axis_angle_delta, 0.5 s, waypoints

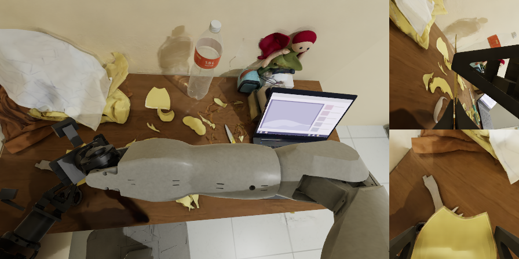R 419 82 149, 33 54 -77, 58 -76 -29, 84. L 359 96 134, 82 -55 -16, -13 -45 88, 2. Camera 274 -135 693, 33 -19 -92, -13 -98 15

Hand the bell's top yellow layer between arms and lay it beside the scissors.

right position: 0.1 -0.2 0.9; rotation: -0.55 0.82 -0.19 0.4; gripper: 9.0
left position: 0.0 0.0 0.0; rotation: 0.89 -0.39 0.23 0.9; gripper: 0.0
